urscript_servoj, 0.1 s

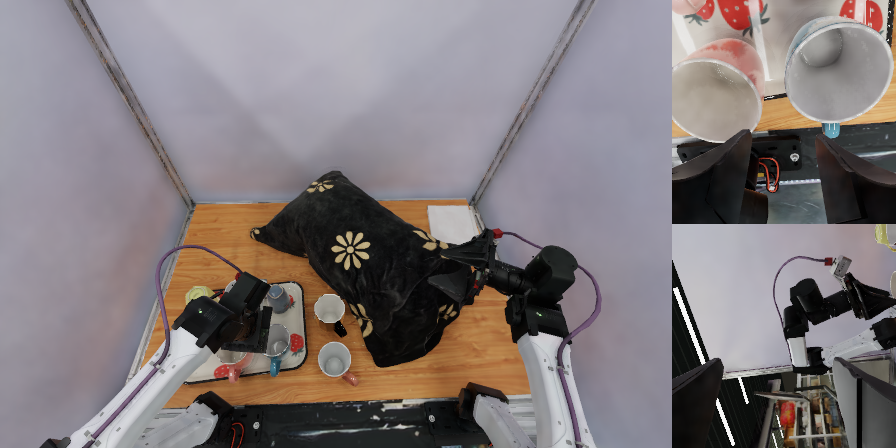R joints -17 53 48 3 -79 99, 229 -194 369, 46 89 0, -18 9 -98, 80. L joints -32 61 58 -72 -8 -24, 152 222 155, 28 -2 -96, -10 -99 -1, 49. Camera -66 33 891, 62 -3 -79, -4 -100 1
servoj([-0.2958, 0.9320, 0.8395, 0.0540, -1.3801, 1.7207]) # right
rq_move(16) # right
servoj([-0.5512, 1.0591, 1.0173, -1.2552, -0.1342, -0.4233]) # left
rq_move(108) # left

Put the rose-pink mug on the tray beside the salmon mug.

rq_move(14) # right
servoj([-0.7609, 1.1506, 1.0931, -1.2580, -0.2004, -0.6325]) # left
rq_move(106) # left
